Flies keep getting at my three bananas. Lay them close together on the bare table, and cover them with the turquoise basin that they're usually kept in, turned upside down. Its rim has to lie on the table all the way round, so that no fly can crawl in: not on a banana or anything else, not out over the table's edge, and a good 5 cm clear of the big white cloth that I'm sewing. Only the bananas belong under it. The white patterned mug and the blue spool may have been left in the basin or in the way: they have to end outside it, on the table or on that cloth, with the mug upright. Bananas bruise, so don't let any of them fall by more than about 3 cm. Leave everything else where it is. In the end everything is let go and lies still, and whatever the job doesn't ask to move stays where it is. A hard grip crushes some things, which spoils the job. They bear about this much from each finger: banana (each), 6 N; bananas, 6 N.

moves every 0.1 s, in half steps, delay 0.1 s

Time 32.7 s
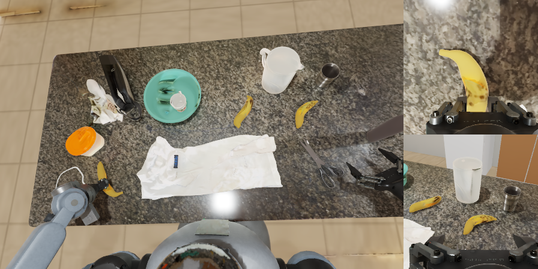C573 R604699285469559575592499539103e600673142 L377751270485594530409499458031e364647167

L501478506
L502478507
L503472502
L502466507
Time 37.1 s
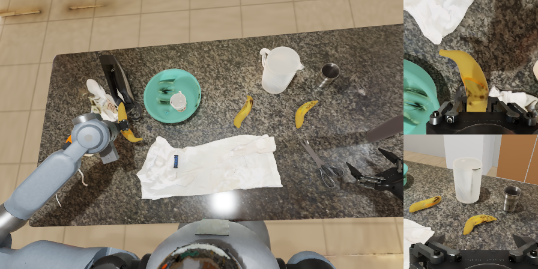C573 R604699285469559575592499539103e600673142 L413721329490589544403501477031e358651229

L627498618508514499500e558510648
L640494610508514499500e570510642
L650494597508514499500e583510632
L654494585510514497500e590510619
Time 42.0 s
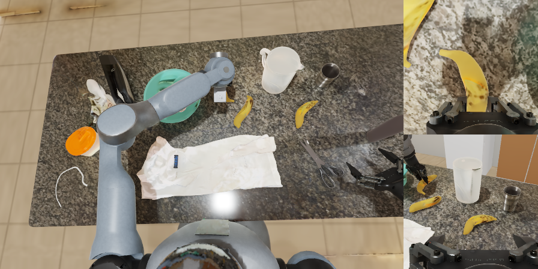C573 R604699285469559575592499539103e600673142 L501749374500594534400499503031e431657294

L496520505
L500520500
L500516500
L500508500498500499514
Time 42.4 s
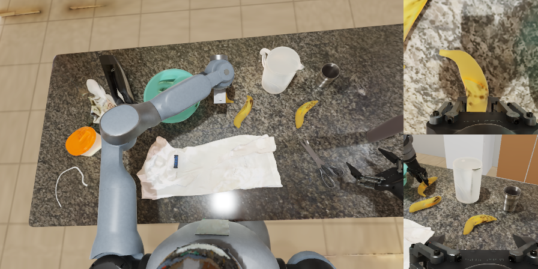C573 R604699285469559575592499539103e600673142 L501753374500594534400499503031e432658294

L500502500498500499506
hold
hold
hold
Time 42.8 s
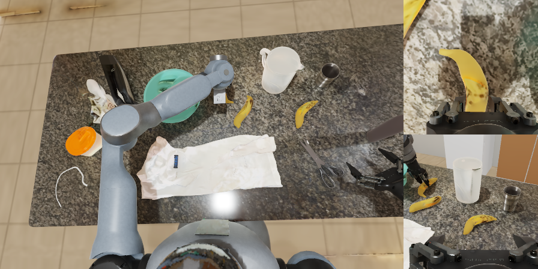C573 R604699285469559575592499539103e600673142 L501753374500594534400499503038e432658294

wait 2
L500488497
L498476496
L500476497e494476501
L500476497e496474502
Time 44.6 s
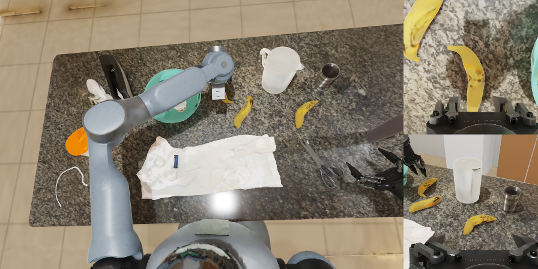C573 R604699285469559575592499539103e600673142 L500735371501593536400500502052e425647293

L500472487508502499500
L500472487507502498500
L497472488508500496500e470500492
L496470489510500497500e470502492
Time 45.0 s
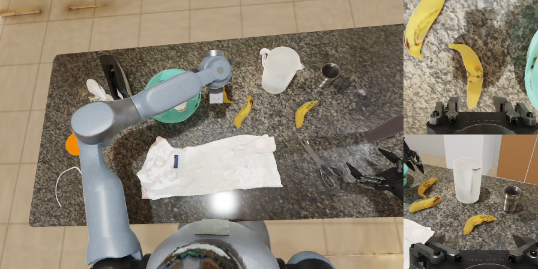C573 R604699285469559575592499539103e600673142 L499728369503590543400502503052e419645292

L502476484507502498500
L501488488
L500494497
hold
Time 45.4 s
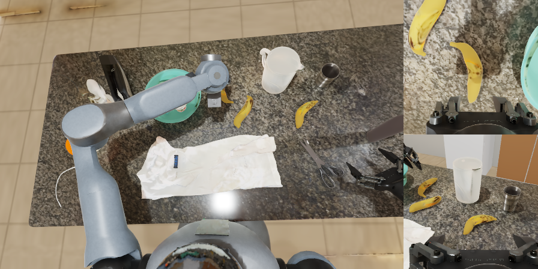C573 R604699285469559575592499539103e600673142 L500726367504590544400503504052e416644291

hold
L488500499499496502500e496496499
L462502496493490502500e491486495
L430504492485482503500e482474491
L399500490476474505500e474464488
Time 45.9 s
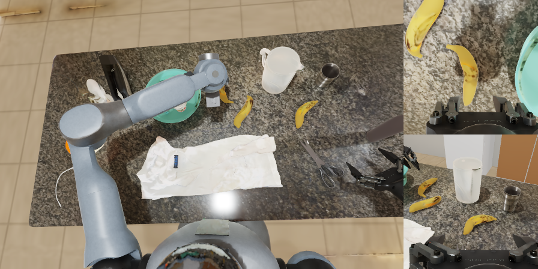C573 R604699285469559575592499539103e600673142 L493727365501592539400502497052e414641290

L387492483473470502500e469454484
L380480479473466502500e466450479
L385472472473466499500e465450476
L401466472474468495500e467452474
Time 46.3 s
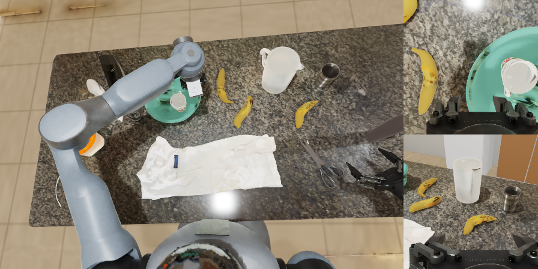C573 R604699285469559575592499539103e600673142 L468724359495599514404499471052e407632286

L414462474476470492500e470458474
L433462479482474491500e474464478
L451468485488480493500e481472483
L472480491491488495500e490484490
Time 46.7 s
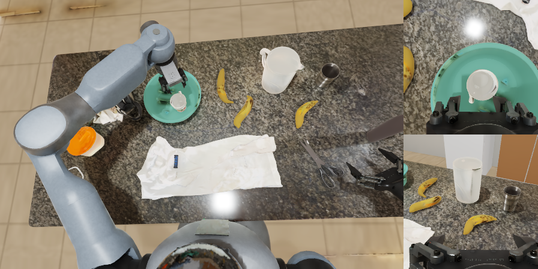C573 R604699285469559575592499539103e600673142 L457717354500600501410500456052e403626282

L487492497e498494496
L493498502
hold
hold
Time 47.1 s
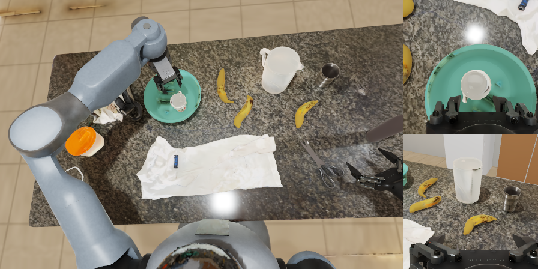C573 R604699285469559575592499539103e600673142 L455716354500600499411500454052e402624281

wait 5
L501512498502502501534
L502524497502502501534
L502532494500500500524
L500536493498498499507e513488503
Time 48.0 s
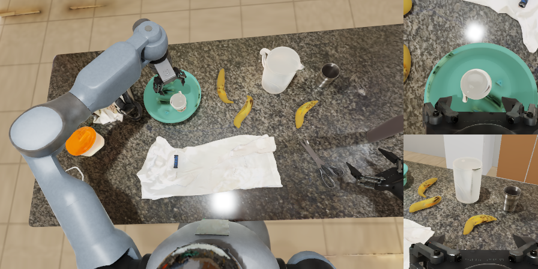C573 R604699285469559575592499539103e600673142 L456720354501600500411501455086e403624281

L499534494e516484502
L495528496
L501520496
L502526494
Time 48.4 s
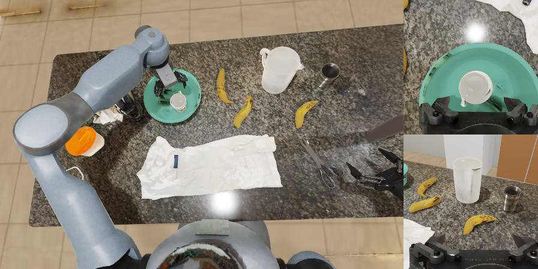C573 R604699285469559575592499539103e600673142 L455725354501600500411501454086e404624282

L501530496
L501534496e512500507
L501534496e515500507
L500530497
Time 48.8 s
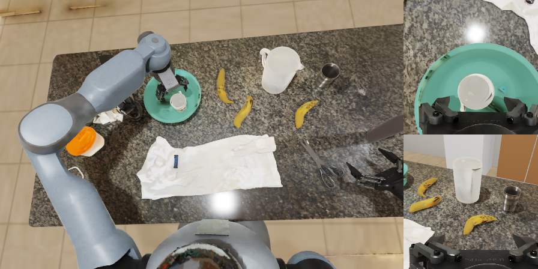C573 R604699285469559575592499539103e600673142 L455731353501600500411501454086e405625283

L500530497
L501526496
L501526498
L501530498
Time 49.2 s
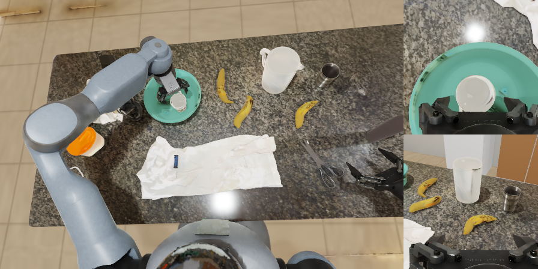C573 R604699285469559575592499539103e600673142 L456735353501600500411501455086e406626284

L500534497
L498524499
L500522500
L500526500
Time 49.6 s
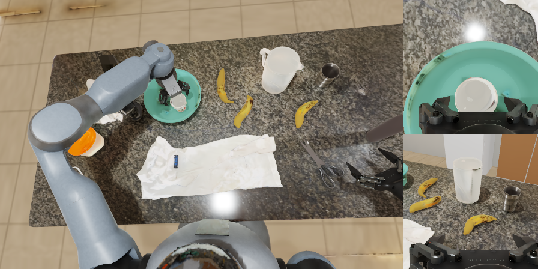C573 R604699285469559575592499539103e600673142 L455741353501600500411501455086e407629285

L500520497499500502494
L500508500499500502494
L502502501500500500488
L501502498500500500488
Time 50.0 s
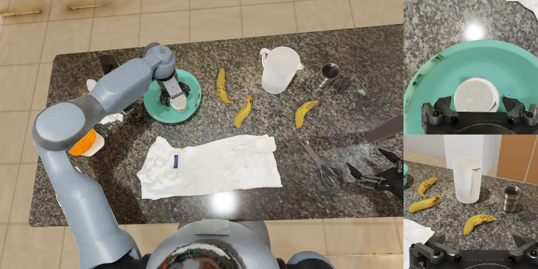C573 R604699285469559575592499539103e600673142 L455742353500600500411500455076e407629285

L501502498500500500488
L501502498500500500488
L501502498500500500488
L501502498500500500488
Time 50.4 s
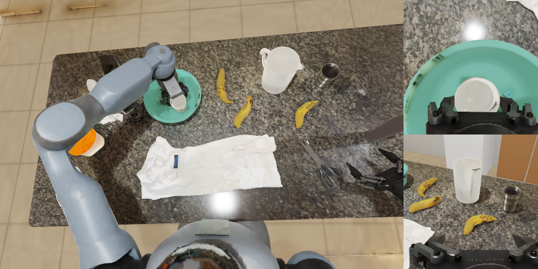C573 R604699285469559575592499539103e600673142 L455742353500600500411500455069e407629285

L501502498500500500494
L501502498500500500494
L500498500500500500494
L498492499500500500504
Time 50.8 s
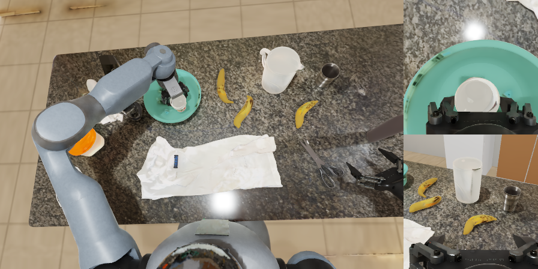C573 R604699285469559575592499539103e600673142 L455742353500600500411500455069e407629285

L496482502
L495470506
L495472509
L498470509
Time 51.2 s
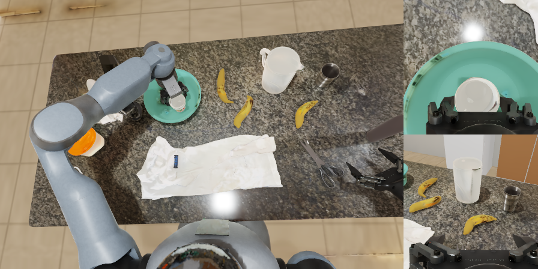C573 R604699285469559575592499539103e600673142 L455739353499600500411499455069e407628284

L498466506
L501462508
L501462506
L501470506
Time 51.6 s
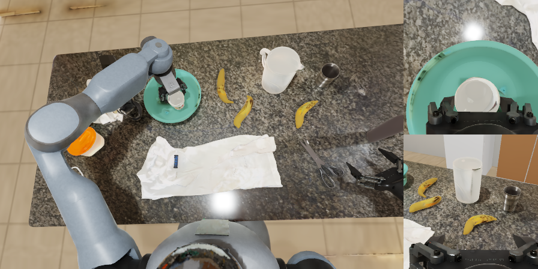C573 R604699285469559575592499539103e600673142 L454733353499600499411499454069e406625283

L501468506
L502466504
L501460506
L502462504
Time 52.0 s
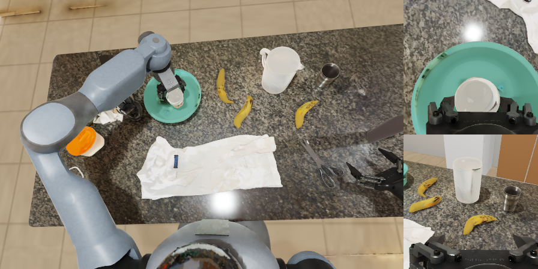C573 R604699285469559575592499539103e600673142 L454728354499600499411499454069e406623282

L502462504
L502474504
L500474503e508474493
L499470502e509470492
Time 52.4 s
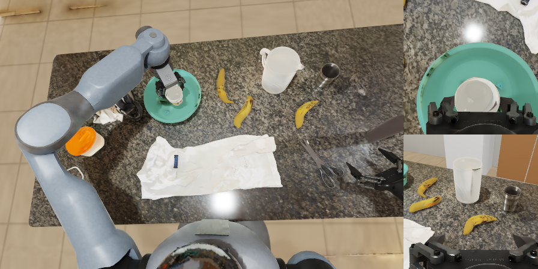C573 R604699285469559575592499539103e600673142 L455723353500600499411500454069e406620281

L500462507
L501464506
L499464504
L501472506
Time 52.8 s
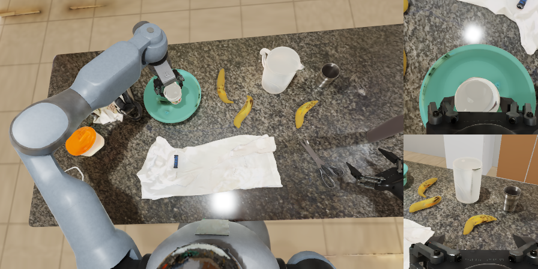C573 R604699285469559575592499539103e600673142 L454718353499600499411499454069e407617280

L502484507
L500492503e507488498
L500494503e507488498
L499492504
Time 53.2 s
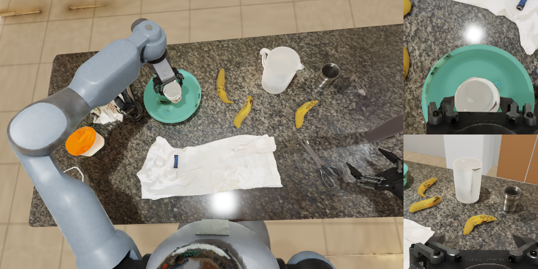C573 R604699285469559575592499539103e600673142 L454717354500600500411500454069e407615280

L502494504
L502494504
L500496503
hold
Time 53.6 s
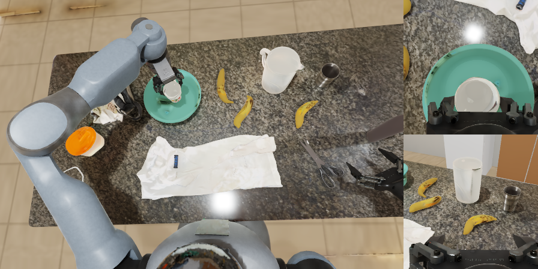C573 R604699285469559575592499539103e600673142 L455716354500600500411500455069e407615280

hold
hold
L480498497502498501500e489494491
L423492486504494505500e459482468
L355488462506486512500e419470435
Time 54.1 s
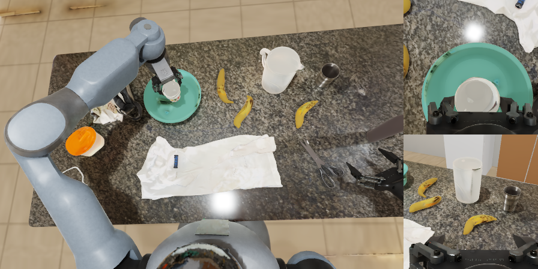C573 R604699285469559575592499539103e600673142 L449715353498600501411499454069e402613275

L316494431507480513500e392466404
L324506398505482509500e382474381
L354524372503484502500e383492370
L404538363502488494500e394512368
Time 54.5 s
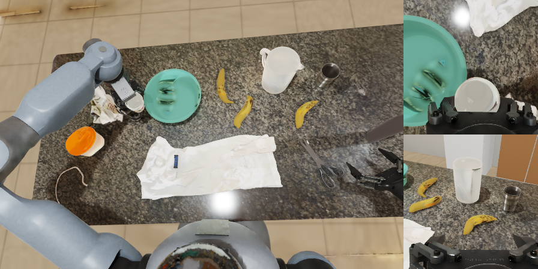C573 R604699285469559575592499539103e600673142 L408717333491599507420497440069e380610252

L453546371503494490500e413528383
L494542397501498488500e438532410
L513528434499500492500e465526448
L510510475e486512479
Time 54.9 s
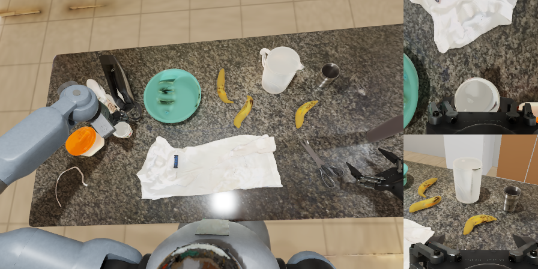C573 R604699285469559575592499539103e600673142 L405723316497600507422502438069e368613237

L502502494
hold
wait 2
L500512500
L499524504496500499500
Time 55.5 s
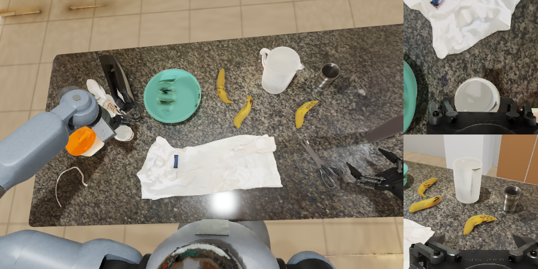C573 R604699285469559575592499539103e600673142 L405724316497600508422503438069e367614236

L498530506492500497500
L497528510492500497500
L495528509494500498500
L497528508
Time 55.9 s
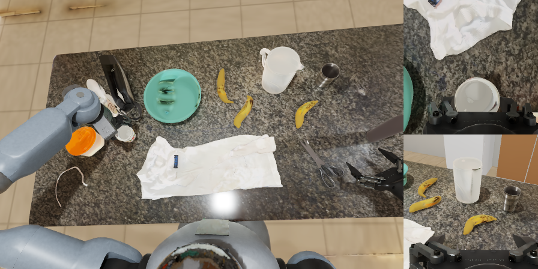C573 R604699285469559575592499539103e600673142 L405731317499600502422501438069e369615241

L498528506497500500500
L499530504496500499500
L499530504
L499530504
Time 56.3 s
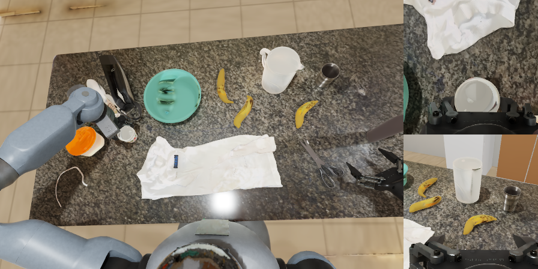C573 R604699285469559575592499539103e600673142 L404736318500600500422500438069e370616245

L500528503
L500528503
L500522500
L500516500
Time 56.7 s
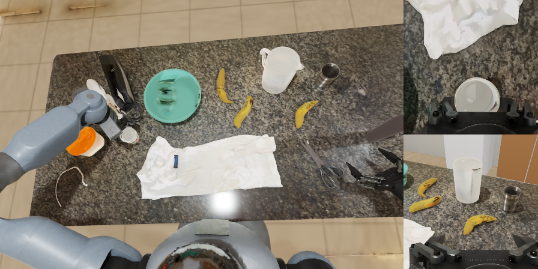C573 R604699285469559575592499539103e600673142 L404741318500600500421500438069e371618248

L500514503
L500510503498500499520
L500504503500500500520
L500502500500500500515
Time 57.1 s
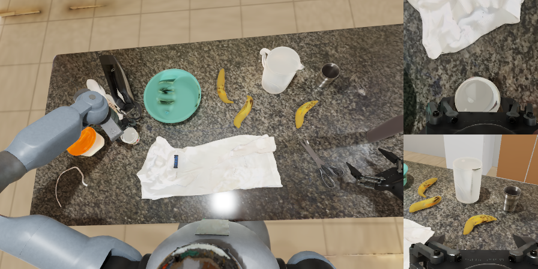C573 R604699285469559575592499539103e600673142 L404743318500600500422500438086e371618248

hold
hold
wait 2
L501490498
L501476498
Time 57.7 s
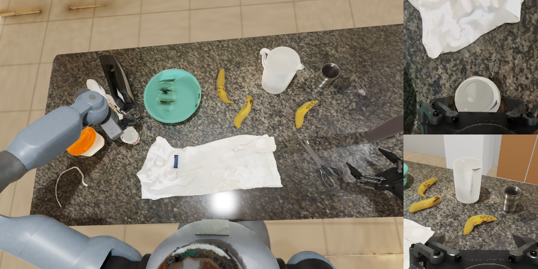C573 R604699285469559575592499539103e600673142 L404742318500600500422500438088e371618248

L500476503
L500478500
L499474494
L499470494
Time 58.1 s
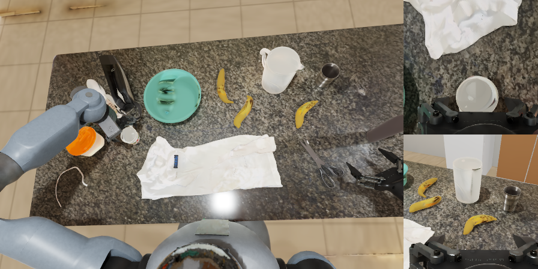C573 R604699285469559575592499539103e600673142 L404737318500600500421500438088e371617246

L499470494
L499472494
L498472496
L499472494
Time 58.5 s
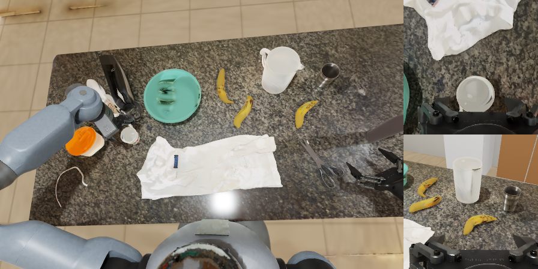C573 R604699285469559575592499539103e600673142 L404731317500600500421500438088e370615242

L499470494
L498480496
L498494499
hold
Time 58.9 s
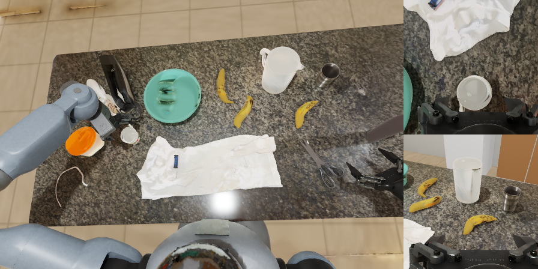C573 R604699285469559575592499539103e601673142 L404727316500600500421500438088e369614241

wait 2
R500500503500498497500e505498504
R502502514500490490500e522490514
R501506528500480477500e542478530
R501512541500472467500e561468549
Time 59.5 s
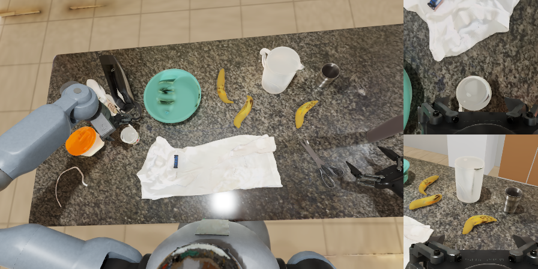C573 R605700288469561573589491545103e606670146 L404728316500600500421500438088e369614241

R495514552500462460500e573460566
R491520561498452453500e581454585
R483528568497444448500e582448606
R475534572497438445500e579444621
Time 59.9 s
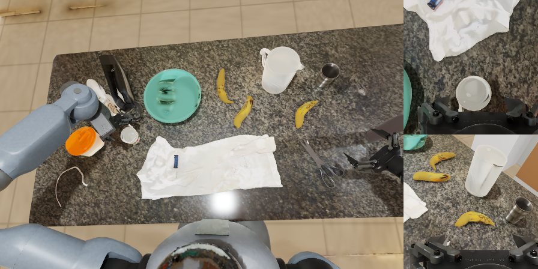C573 R602704300469572562560464571103e620662163 L404728316500600500421500438088e369614241

R471540571495432441500e568444635
R468544571494428440500e555448648
R465546572492426441500e540452654
R464548570491428443500e525458658
